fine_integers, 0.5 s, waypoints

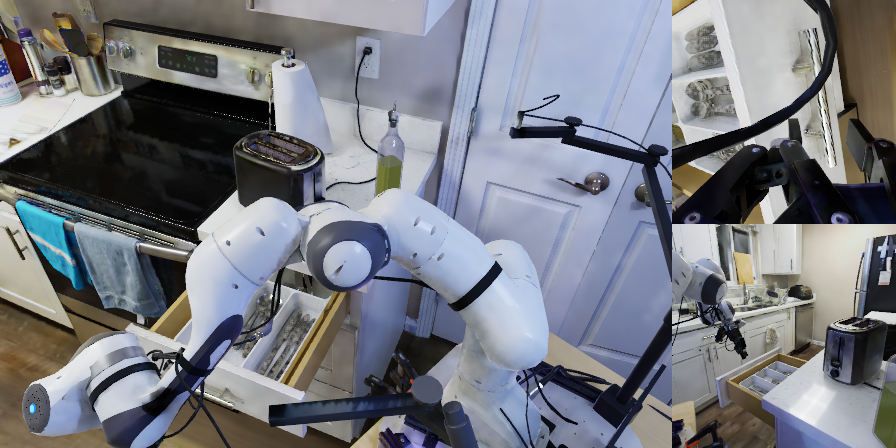R 411 444 -64, 16 -65 -74, -11 74 -67, 39. Camera -222 630 863, 56 -54 -63, -69 -73 1
41104,44386,-6443,-2387,28244,-10731,3891

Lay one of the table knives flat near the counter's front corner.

40349,39788,-705,4308,29122,-7878,2531
